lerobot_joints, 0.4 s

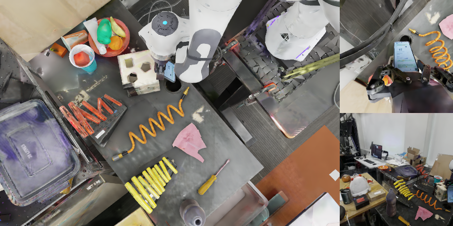R joints -20 30 -6 -144 19 178 -2, 390 -224 164, 3 -4 -100, 68 73 -1, 79. Camera 584 72 1186, -10 -12 -99, -78 62 0
{"j1.pos": -19.6, "j2.pos": 30.5, "j3.pos": -5.9, "j4.pos": -143.8, "j5.pos": 19.1, "j6.pos": 177.7, "j7.pos": -2.0, "grip.pos": 93}

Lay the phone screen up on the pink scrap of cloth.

{"j1.pos": -4.4, "j2.pos": 20.2, "j3.pos": -16.9, "j4.pos": -148.7, "j5.pos": 23.2, "j6.pos": 167.9, "j7.pos": 21.9, "grip.pos": 72}
